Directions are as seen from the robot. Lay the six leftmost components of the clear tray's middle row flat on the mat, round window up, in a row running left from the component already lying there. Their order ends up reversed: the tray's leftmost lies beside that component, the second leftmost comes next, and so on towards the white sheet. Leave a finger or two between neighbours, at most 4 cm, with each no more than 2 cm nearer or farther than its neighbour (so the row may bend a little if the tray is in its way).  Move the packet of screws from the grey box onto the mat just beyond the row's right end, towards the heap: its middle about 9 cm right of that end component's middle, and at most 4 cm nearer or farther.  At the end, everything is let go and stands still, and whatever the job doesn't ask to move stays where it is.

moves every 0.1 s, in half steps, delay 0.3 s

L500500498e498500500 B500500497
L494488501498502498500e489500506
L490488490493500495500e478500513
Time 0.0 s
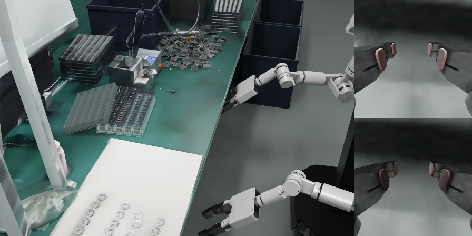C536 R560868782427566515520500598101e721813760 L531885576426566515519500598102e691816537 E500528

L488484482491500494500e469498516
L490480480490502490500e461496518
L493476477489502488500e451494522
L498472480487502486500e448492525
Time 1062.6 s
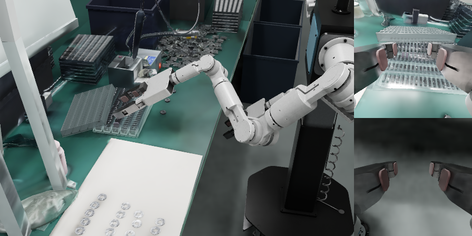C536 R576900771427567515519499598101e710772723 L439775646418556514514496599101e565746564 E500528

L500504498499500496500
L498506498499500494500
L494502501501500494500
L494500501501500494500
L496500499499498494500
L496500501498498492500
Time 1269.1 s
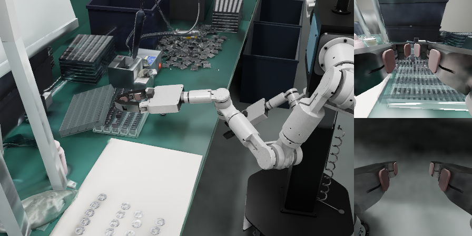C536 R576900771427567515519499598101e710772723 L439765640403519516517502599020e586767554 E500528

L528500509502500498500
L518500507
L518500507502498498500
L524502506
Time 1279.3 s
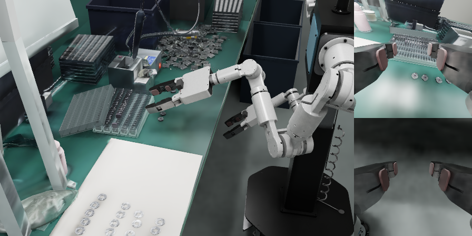C536 R576900771427567515520499598101e710772723 L473764645412545514510489599102e597769572 E500528

hold
hold
hold
hold
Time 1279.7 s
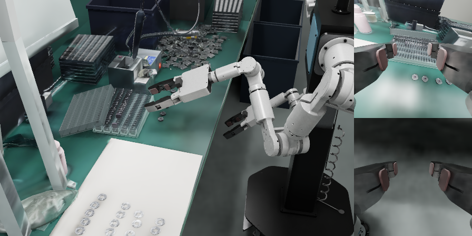C536 R576900771427567515520499598101e710772723 L473764645412545514510489599102e594768572 E500528

hold
hold
hold
hold
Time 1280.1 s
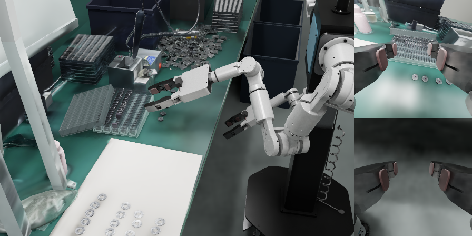C536 R576900771427567515520499598101e710772723 L473764645412545513510489599101e594768572 E500528

hold
hold
hold
hold
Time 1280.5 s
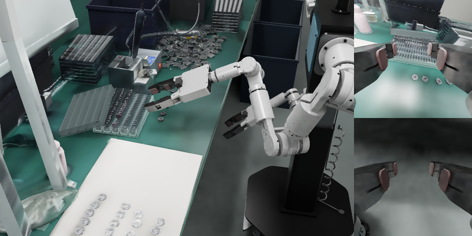C536 R576900771427567515520499598101e710772723 L473764645412545513510489599101e594768572 E500528

hold
hold
hold
hold
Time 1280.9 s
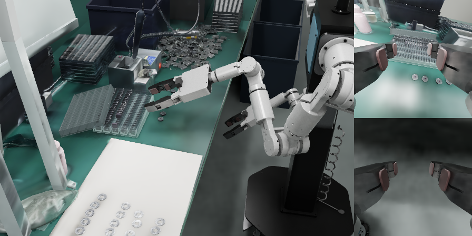C536 R576900771427567515520499598101e710772723 L473764645412545513510489599101e594768572 E500528

hold
hold
hold
hold
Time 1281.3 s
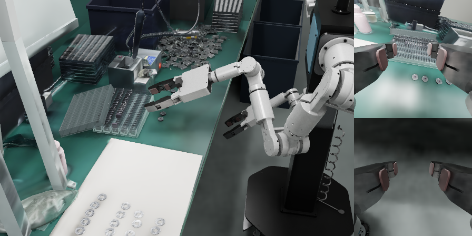C536 R576900771427567515520499598101e710772723 L473764645412545513510489599102e594768572 E500528

hold
hold
hold
hold
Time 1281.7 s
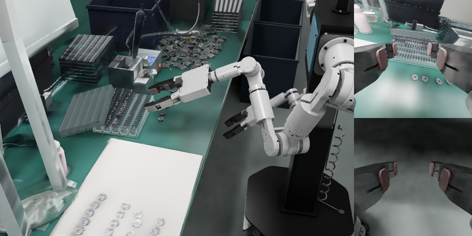C536 R576900771427567515520499598101e710772723 L473764645412545513510489599102e594768572 E500528

hold
hold
hold
hold
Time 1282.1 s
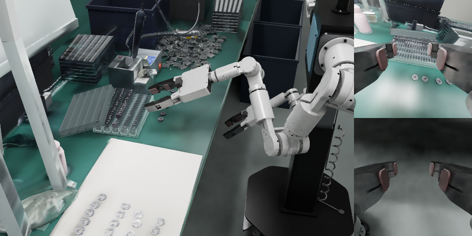C536 R576900771427567515520499598101e710772723 L473764645412545513510489599102e594768572 E500528

hold
hold
hold
hold
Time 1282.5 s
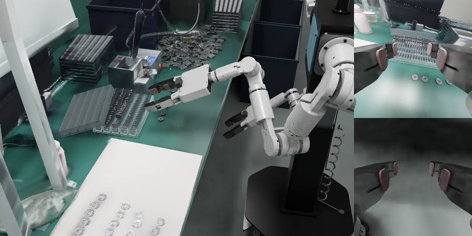C536 R576900771427567515520499598101e710772723 L473764645412545513510489599101e594768572 E500528

hold
hold
hold
hold
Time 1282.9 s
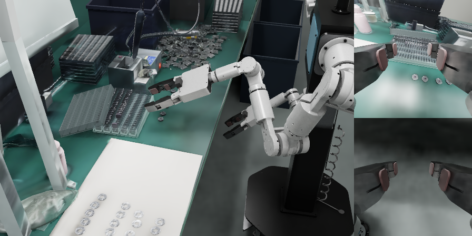C536 R576900771427567515520499598101e710772723 L473764645412545513510489599102e594768572 E500528

hold
hold
hold
hold
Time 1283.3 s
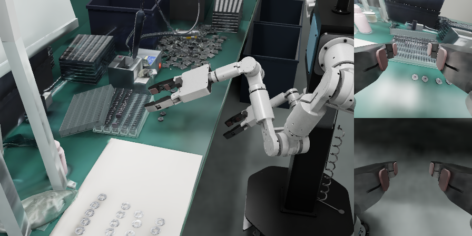C536 R576900771427567515520499598101e710772723 L473764645412545513510489599101e594768572 E500528

hold
hold
hold
hold
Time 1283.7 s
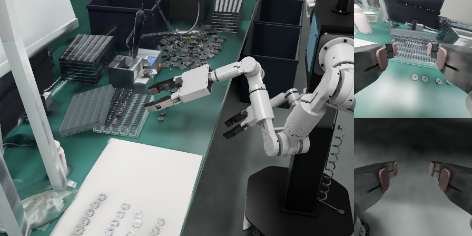C536 R576900771427567515520499598101e710772723 L473764645412545513510489599102e594768572 E500528

hold
hold
hold
hold
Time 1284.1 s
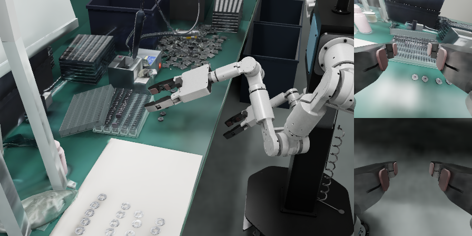C536 R576900771427567515520499598101e710772723 L473764645412545513510489599101e594768572 E500528

hold
hold
hold
hold
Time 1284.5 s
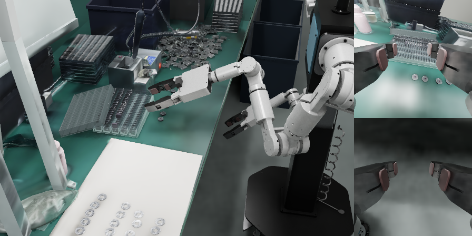C536 R576900771427567515520499598101e710772723 L473764645412545513510489599102e594768572 E500528

hold
hold
hold
hold
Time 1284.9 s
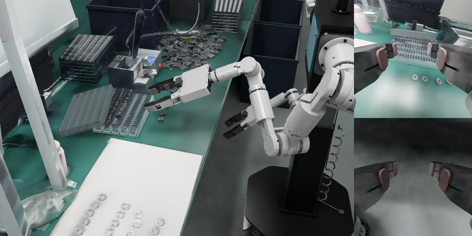C536 R576900771427567515520499598101e710772723 L473764645412545513510489599102e594768572 E500528

hold
hold
hold
hold
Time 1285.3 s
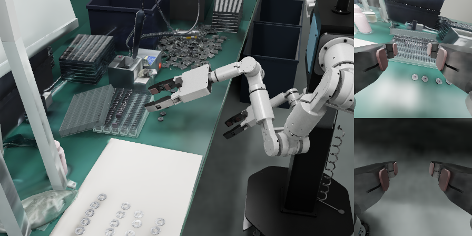C536 R576900771427567515520499598101e710772723 L473764645412545513510489599102e594768572 E500528

hold
hold
hold
hold
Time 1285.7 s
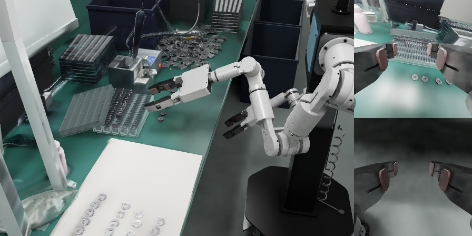C536 R576900771427567515520499598101e710772723 L473764645412545513510489599102e594768572 E500528

hold
hold
hold
hold
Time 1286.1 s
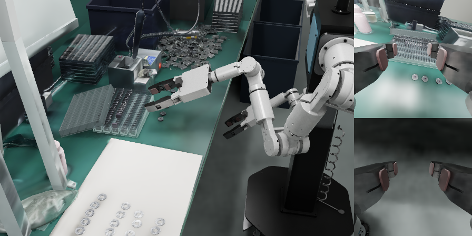C536 R576900771427567515520499598101e710772723 L473764645412545513510489599102e594768572 E500528

hold
hold
hold
L492502502498502498500e489494498
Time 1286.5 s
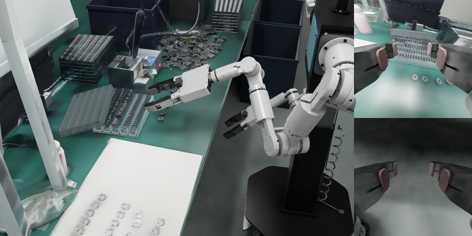C536 R576900771427567515520499598101e710772723 L473764645412545513510489599102e594768572 E500528

L471506510494506499500e465484489
L443510513491508498500e436470476
L419514504491508496500e414454466
L400504487491506494500e404440458
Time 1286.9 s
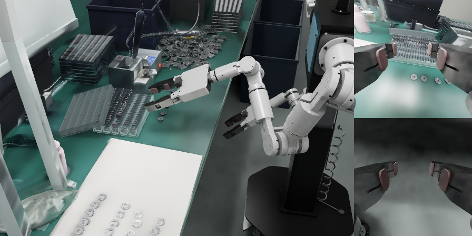C536 R576900771427567515519499598101e710772723 L471765647413546515512491599102e589765571 E500528

L390498469492502491500e402426456
L389482454495500493500e410422455
L402476446499498494500e426426455
L423472450501496496500e444438466
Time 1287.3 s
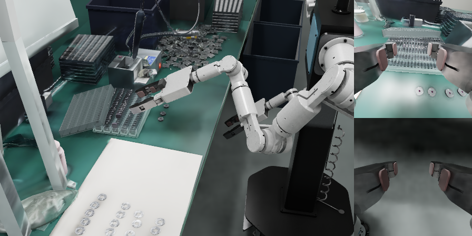C536 R576900771427567515519499598101e710772723 L452769646417553516517496599102e573754563 E500528

L453480467501496496500e468460482
L481488485e487482494
L495494497
hold
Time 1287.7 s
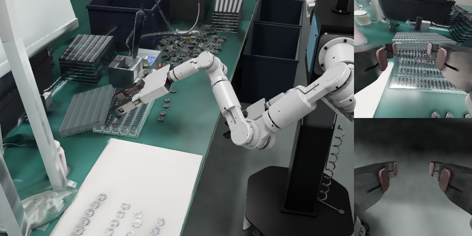C536 R576900771427567515520499598101e710772723 L435764635419556514514495599101e560742556 E500528

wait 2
L500508500
L500514500
L500514500
L500512500
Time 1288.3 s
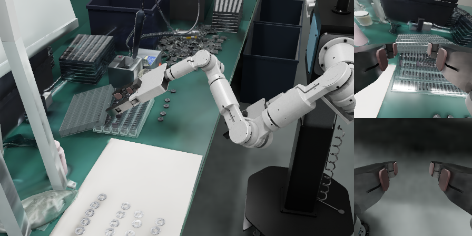C536 R576900771427567515519499598101e710772723 L434764636419556514514495599101e559741556 E500528

L500510500e510512508
L500510500e512514510
L500512502
L500510500
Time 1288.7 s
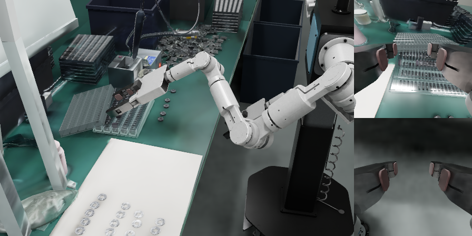C536 R576900771427567515519499598101e710772723 L434767636419556514514495599101e560742556 E500528

L500508500
hold
L500504500
L498504500
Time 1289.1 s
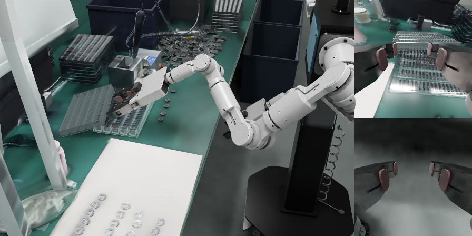C536 R576900771427567515519499598101e710772723 L434768636419556515514495599101e561744557 E500528

L498506500
L500506498
L500506500
L500506500
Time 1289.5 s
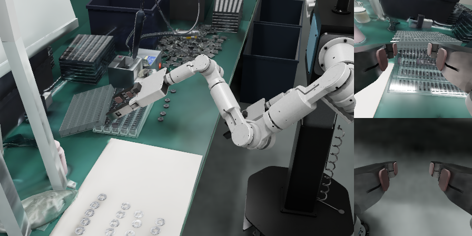C536 R576900771427567515519499598101e710772723 L434769636419556515514495599101e562744557 E500528

L500504500
L500506500
L498506500
L498506498
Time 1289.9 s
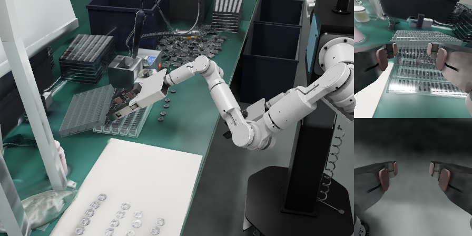C536 R576900771427567515519499598101e710772723 L434770636419556515514495599101e562745556 E500528

hold
hold
hold
hold
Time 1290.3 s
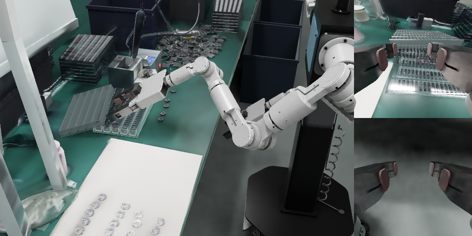C536 R576900771427567515519499598101e710772723 L434771636419556515514495599101e562745556 E500528

hold
L493498493506496499500
L483496485512492498500
L482496483512492498500
L484504483512490498500
L482512483514488497500
L487512488512492498500
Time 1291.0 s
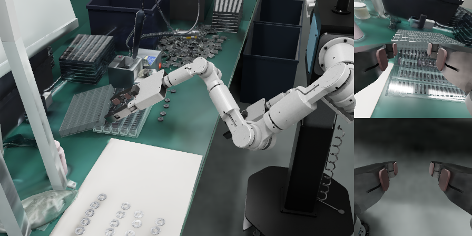C536 R576900771427567515520499598101e710772723 L431770634419556515510489599101e563745556 E500528

L495514497506498499500
L498522498502498500500
L500514502
L504504507
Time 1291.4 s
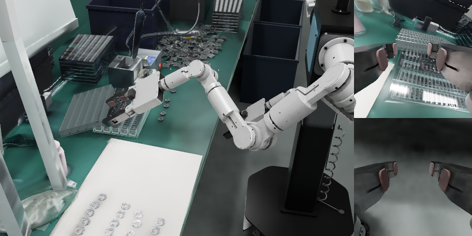C536 R576900771427567515519499598101e710772723 L429773632419556515504480598101e564747556 E500528

L502500512
L502500512
L503498514
L503500514
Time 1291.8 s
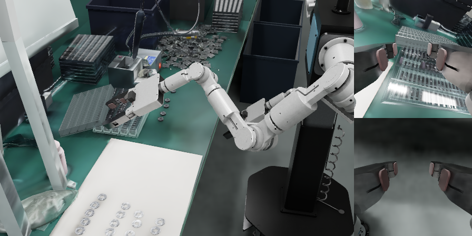C536 R576900771427567515519499598101e710772723 L429776632419556514503480598101e564747557 E500528

L502500512e493492497
L502500510e493492495
L500498508
L502498508
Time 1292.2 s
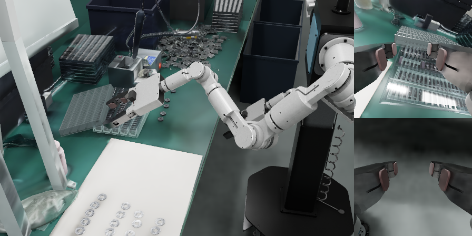C536 R576900771427567515519499598101e710772723 L429776634419556513502481598101e564747558 E500528

L502498508
L502500508
L501500506
L501500504
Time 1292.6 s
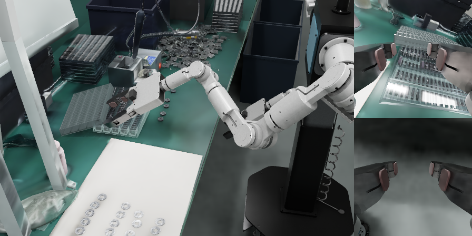C536 R576900771427567515519499598101e710772723 L430776635418556513502481598101e564746559 E500528

L502500498e493496485
L500498490e492496481
L500488490498502500500
L503482493494504501500
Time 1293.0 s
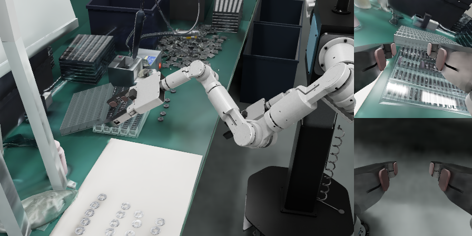C536 R576900771427567515519499598101e710772723 L430776636419557513502481598101e563745559 E500528

L508484500490506502500
L511488506490508502500
L512490508492506502500
L509492506492504502500
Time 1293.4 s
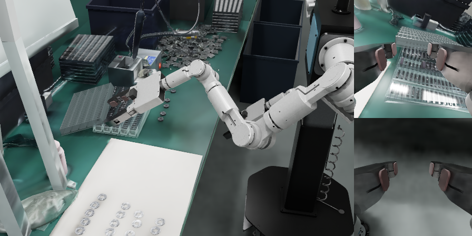C536 R576900771427567515519499598101e710772723 L431774635419557513505484599101e562744557 E500528

L508492509494506503500
L507494505496504503500e507508505
L507500503496502501500e509508513
L507502507
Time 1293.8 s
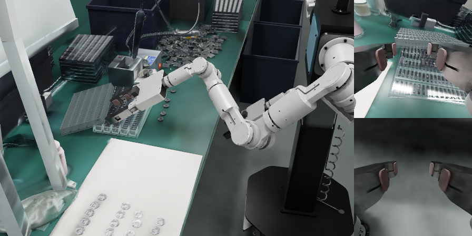C536 R576900771427567515519499598101e710772723 L433772637418556514510490599101e561743557 E500528

L507502507498502500500
L507502505
L505502503498502500500
L505502503
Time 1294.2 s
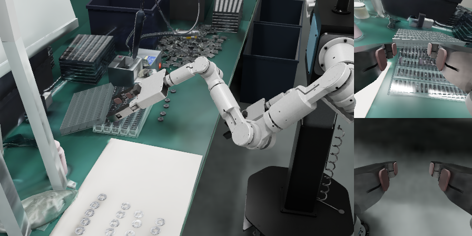C536 R576900771427567515519499598101e710772723 L434772638418556514512492599101e562744557 E500528

L505500503498500500500
L505500505e505504513
L505500505498502500500
L505502505
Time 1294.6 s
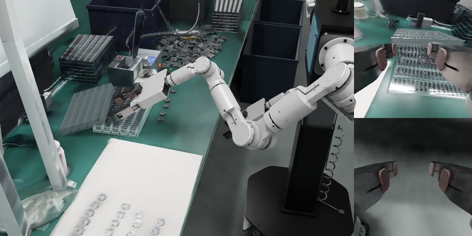C536 R576900771427567515519499598101e710772723 L435772638418556514512493599101e563745558 E500528

L503500504
L505502503498502500500
L505502503
L503500504
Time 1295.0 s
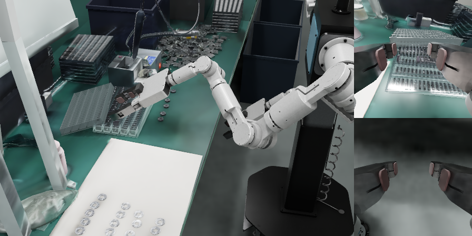C536 R576900771427567515519499598101e710772723 L436772640418556514513494599101e563745559 E500528

L503500504
L505502503e507504513
L502502502e506504511
L503502504
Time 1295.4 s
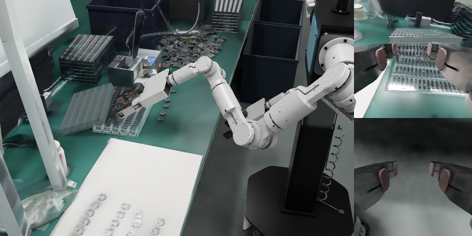C536 R576900771427567515519499598101e710772723 L437772640418556514514495599101e563746559 E500528

hold
hold
hold
L504496511500500498500
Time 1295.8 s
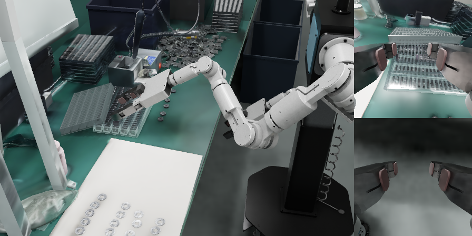C536 R576900771427567515519499598101e710772723 L437773641418556514514495599101e564746561 E500528

L509494523
L509490527500500498500
L505494517
L508492521499500496500
L513498524500498492500
L511496526500498492500
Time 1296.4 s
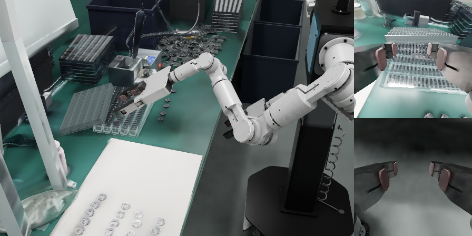C536 R576900771427567515519499598101e710772723 L439771645419557514514495599101e564744565 E500528

L513496526500500492500
L513496526500498492500e485466517
L510496520501498494500e484466511
L508492521499500494500
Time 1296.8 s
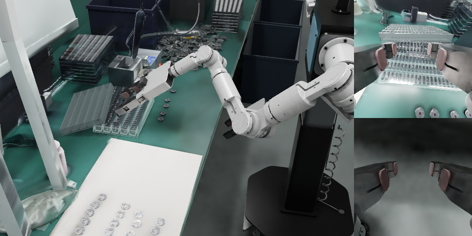C536 R576900771427567515519499598101e710772723 L442771650423562514513494599101e562739570 E500528

L513498524500498492500
L513498524500498492500
L513498524500498490500e485458519
L513496526502498489500e483452518
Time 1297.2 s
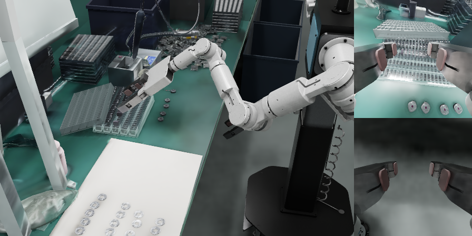C536 R576900771427567515519499598101e710772723 L445771656427567512511494599101e560732575 E500528

L505492513
L507504507498500488500
L513516504497498476500
L509514502499498484500
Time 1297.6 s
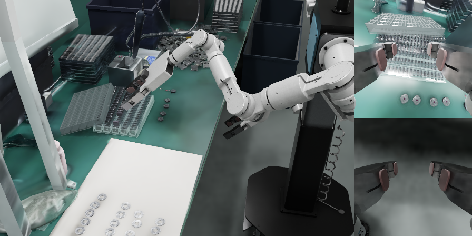C536 R576900771427567515519499598101e710772723 L447770660431571513510492599101e558725580 E500528

L504512499e488480492
L504516501e487490484
L497510494
L500506498
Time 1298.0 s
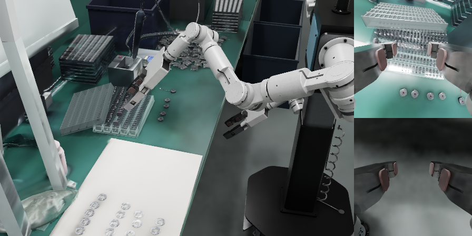C536 R576900771427567515519499598101e710772723 L450775661439579511508492599101e557718583 E500528

L502508500
L504504499
L508502498
L510500500
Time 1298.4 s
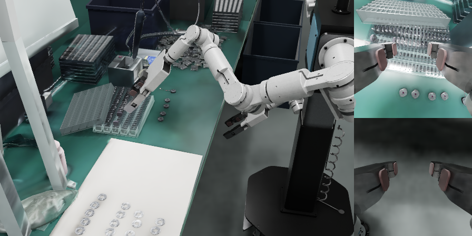C536 R576900771427567515520499598101e710772723 L450777660439579510508493599101e556718581 E500528

L510500498
L510502498
L510502498
L510502498e497498495
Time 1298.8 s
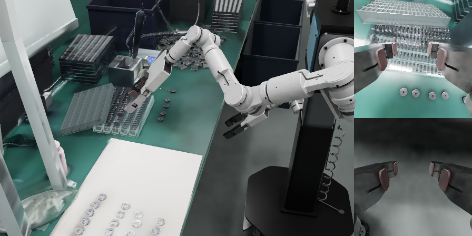C536 R576900771427567515520499598101e710772723 L451777660439578510508493599101e556719581 E500528

L508502498e497496495
L506500499
L506500499
L502500500
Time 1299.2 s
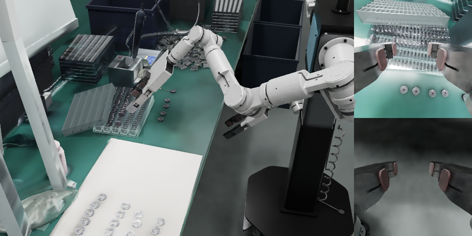C536 R576900771427567515520499598101e710772723 L452776659439578511508493599101e556720580 E500528

L498500500
L496492499
L494482499
L488480500502500508500
